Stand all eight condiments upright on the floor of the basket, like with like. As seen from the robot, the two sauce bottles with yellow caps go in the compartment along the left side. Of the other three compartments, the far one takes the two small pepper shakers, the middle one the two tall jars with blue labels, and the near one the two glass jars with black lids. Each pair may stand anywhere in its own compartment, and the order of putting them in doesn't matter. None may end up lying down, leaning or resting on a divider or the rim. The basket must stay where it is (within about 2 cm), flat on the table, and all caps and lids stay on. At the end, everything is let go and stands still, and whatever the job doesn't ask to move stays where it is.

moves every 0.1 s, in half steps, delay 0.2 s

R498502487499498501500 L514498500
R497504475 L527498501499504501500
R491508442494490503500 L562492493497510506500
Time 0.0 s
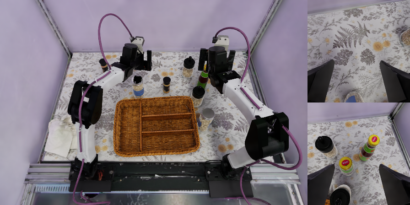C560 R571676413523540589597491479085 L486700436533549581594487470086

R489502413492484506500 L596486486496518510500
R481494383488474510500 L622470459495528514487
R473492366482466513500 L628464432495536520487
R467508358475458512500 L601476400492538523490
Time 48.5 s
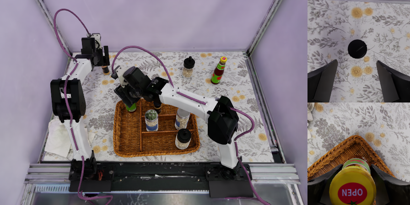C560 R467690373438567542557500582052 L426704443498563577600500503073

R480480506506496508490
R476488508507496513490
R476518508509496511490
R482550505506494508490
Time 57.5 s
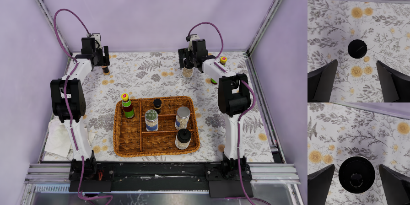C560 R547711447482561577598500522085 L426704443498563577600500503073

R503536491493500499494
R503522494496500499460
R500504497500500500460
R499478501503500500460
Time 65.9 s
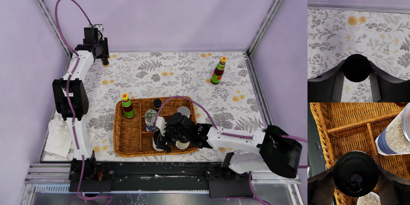C560 R503716332423562516521500598066 L431694446497564577600500503040

R506510497
R507510498
R507510498
R507510498
R507510498
R507510501
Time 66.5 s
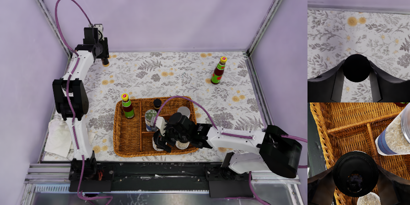C560 R503716333423562517521500598066 L431693446497563577600500503040

R508510500
R507510498
R506508497
R506502497497500497521 L510492493
R507494498497500497521 L519484485
R507494498497500497520 L547468465500504500490
R504494496 L571450443500506500490
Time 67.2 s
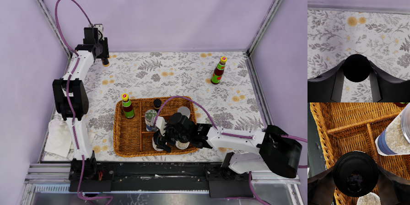C560 R503716333423562517522500598083 L432693446498563577600500503040

R501476496 L597436415499518499490
R500458494 L613420392500526497490
R501416490 L617420385500534497490
R498372487 L615432385499542499490
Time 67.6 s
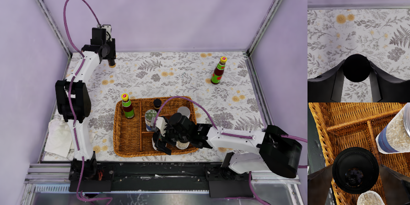C560 R505717332425565516522501598085 L446689440504563577600501494040

R511346494503500506500 L612456388496550499490
R531352494 L607478387493556502490
R568384515497508497500 L607492387489560503490
R596406536494514492500 L607492387490564504490
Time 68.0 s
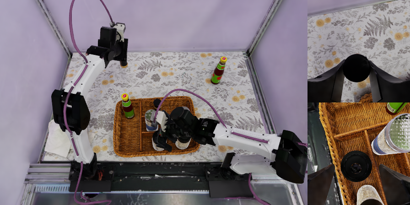C560 R504698332422560518522499598085 L465678426522560577596500472040

R613424566494524492500 L609488388493568502490
R612428576494526494500 L606488386493570502490
R608438578496528499500 L605490384493572502490
R601446577496530499500 L605492384494572503490
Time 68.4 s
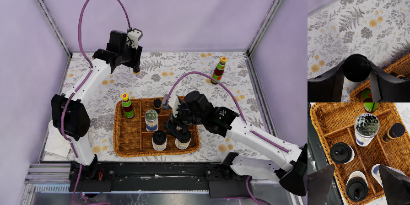C560 R521685347429563533542499591085 L485676412546562564581501441040

R597454575497532500500 L606492383496572502490
R592460577499536501500 L607486384496572502490
R594466578500540503500 L607484387496572499490
R593468580500542503500 L608482390497572497490
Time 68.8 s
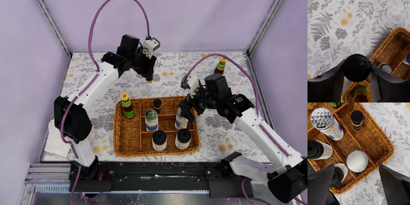C560 R537682361439564547561500579085 L500677400561564547560501420040

R590468583502544504500 L608504395496568499490
R589470590504548504500 L603532397492566503490
R589472598506552503500 L580570413489558506490
R589468609509554503500 L558588431489552506490
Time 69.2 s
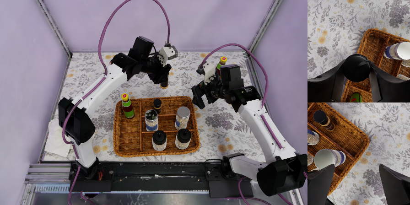C560 R552682374453566558579502561085 L518673386575561527531503405040

R589464621511556503500 L529596453490544502490
R590464626514558502500 L511606469490538502490
R587464632514558502500 L501594479492530500490
R586464636516558501500 L500576483492524500490
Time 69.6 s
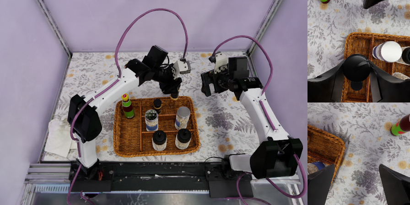C560 R566685390471568567593502538085 L526684378577563509510502401040

R583462639516556501500 L497544486493516499490
R581460635516552501500 L494524486494512497490
R571458617516544501500 L496526490494510494490
R561458599516536501500 L497538492494508494490
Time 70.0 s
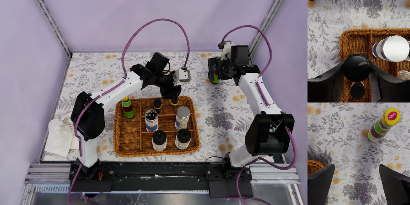C560 R578687409490568572599500513085 L528691378577563504503503400040

R544458572514526500500 L494566492493506496490
R533458556513520501500 L493588490491506497490
R521456536513512501500 L491606489490506499490
R513456524511508503500 L494612489490506499490
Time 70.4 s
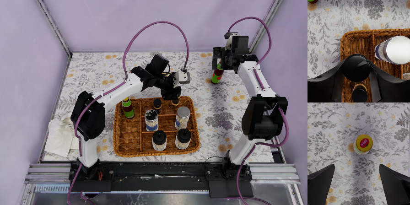C560 R585688421501567574600500499085 L528696378578562504502504400040

R510458515510506501500 L494602489493506499490
R509458514510506501500 L493590487493504499490
R509460514510504501500 L491568483490504499490
R507462513510504501500 L490554482490504499490
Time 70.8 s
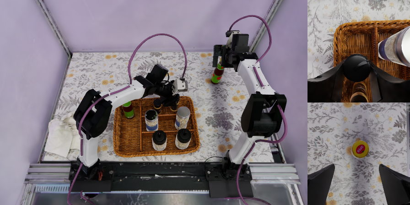C560 R586687422502567575600500497085 L527711378578563503502503400040

R507468510508504500500 L491540480489504500490
R504480504 L490532479487506502490
R501490501 L488528478487506502490
R500494500 L488526478487504502490
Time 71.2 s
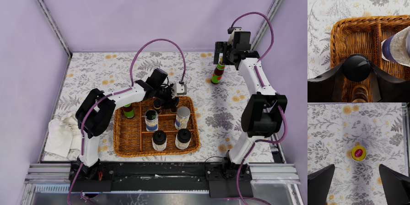C560 R587683424504564577600500495085 L527715379578562504502504400040

R500494500 L488524478487504502490
R499494499 L488524478487504502490
R499496499 L488524478489504503490
R499496499 L488520480489504503490
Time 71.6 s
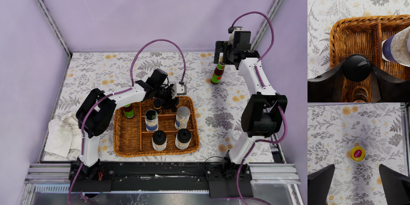C560 R587683424504564577600500494085 L528715378579562503501503400040

R499496499 L487520482490502504490
R499496499 L487522482490502507490
R499496499 L488520483490500507490
R499496499 L488520483492500509490
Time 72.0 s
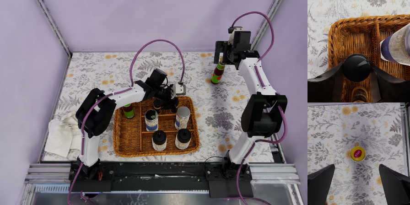C560 R587683424504564577600500494085 L527715378580560501499503400040

R499496499 L488520486492500509490
R499496499 L488520486492498509490
L487520488492498509490
L488518489493498507490
L487518490493498507490
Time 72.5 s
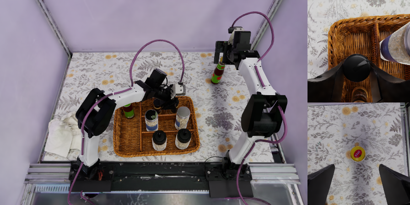C560 R587683424504564577600500494085 L527715378580560501499503400040

L488516492493498507490
L488518492493498507490
L490518490493498507490
L490516490493498507490
R500508503 L490510490493498507527
R502522507 L488502492493498507527
R502556516 L488504492493498507525
R502592524 L502488504
R504628528 L506468503
R504648534494500500500 L504450504
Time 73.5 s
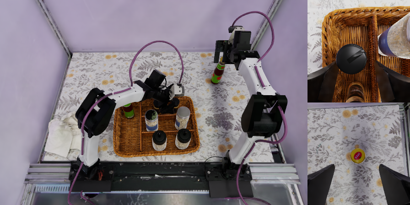C560 R587684426504561579600500494085 L525718376577564499500498400065

R504644537494500500500 L500408506
R504632534 L496368507
R503598525 L486354517507500493500
R503574520 L485338536518500484500
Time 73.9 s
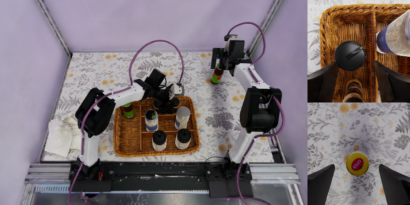C560 R587701429504563578600500494085 L522717374573568494501491400065

R503558508 L465348557524492481500
R501554501 L445366572525482482500
R501556496492498500500 L430378585526464484508
R501558493489498500500 L422382594529450487508
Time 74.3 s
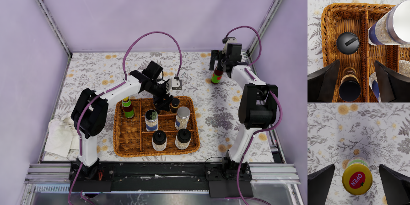C560 R587703433505560580600500494085 L515706376573569494505487401065

R503560491489498500488 L418386595531434488518
R501560490487498502488 L415394598531422491513
R501556490487500502481 L416398605531414494509
R501538493492500500490 L417398611531408494500
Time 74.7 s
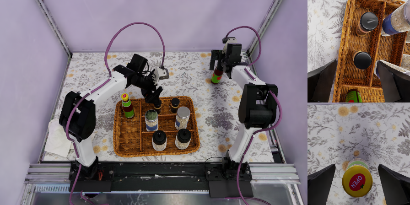C560 R587706433505560580600500494074 L501699383571569513529488405085

R501512496497500500460 L414396614534404493500
R500496500500500500460 L408394614534402493500
R499480499501498501460 L405390614535404495500
R499468499501498501460 L402386614535408495500
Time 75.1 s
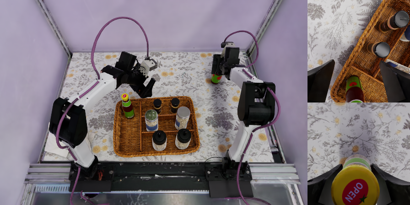C560 R588711432505564577600500494052 L488695392556573539564492424085

R491430495501498501460 L411384608537420493500
R486394489501500501460 L419376602539432493500
R474360481 L439378591539448493500
R464328480508500500490 L454386578537460493500
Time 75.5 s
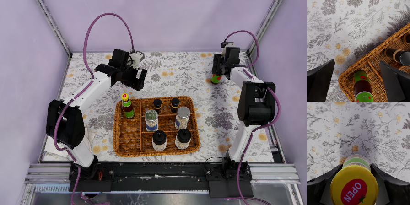C560 R588711430505567574600500494052 L475693400535575557587496451085

R466320487517500500490 L472398564534472493500
R463316501528500499490 L483408556532480495500
R472338512531500499490 L490414551532486495500
R485366516531502499490 L493416551532488495500
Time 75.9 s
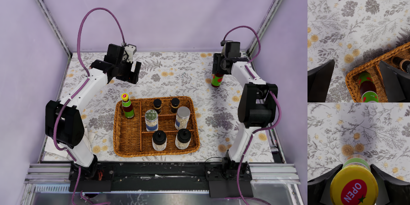C560 R585703425503574568600500495052 L470689404528573562592498461085

R493386519528504499490 L496416551534488493500
R495394520528504499490 L496414551534488493500
R495390523531504499490 L497420550531490494500
R494388527531504499490 L500430541528494494500
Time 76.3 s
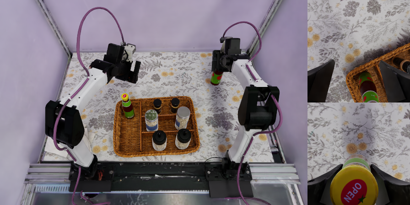C560 R584701424503574567600500496052 L469688405526573564593499463085

R494392527531502499490 L502450530522496494500
R494404524528502499490 L503472514513498495500
R495436514520500499490 L504482504508500497500
R499478510510500501490 L504488498
